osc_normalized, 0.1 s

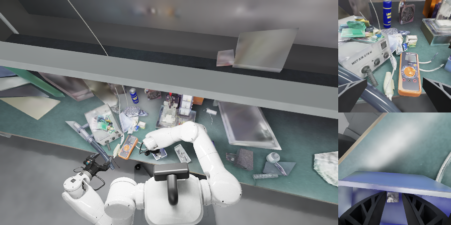R 322 102 24, 0 0 -100, 84 54 0, 22. L 258 421 212, 76 -29 -58, -35 -94 1, 90. Camera -42 0 1273, 49 -1 -87, -6 -100 -2

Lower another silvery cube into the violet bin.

[0.001, 0.000, 0.003, 0.000, 0.000, 0.000, 0.36, 0.000, 0.000, 0.000, 0.000, 0.000, 0.000, -1.00]
